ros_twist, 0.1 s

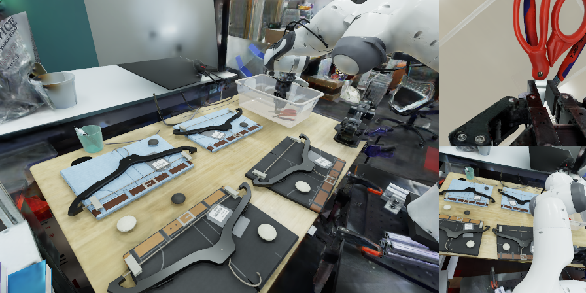R 591 -431 33, -1 0 -100, -64 77 1, 16. Camera 308 608 481, 42 -71 -56, -83 -55 7

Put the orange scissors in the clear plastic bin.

twist: {linear: {x: 0.000, y: 0.000, z: 0.000}, angular: {x: 0.00, y: 0.00, z: 0.00}}
gripper: {position: 0.000}
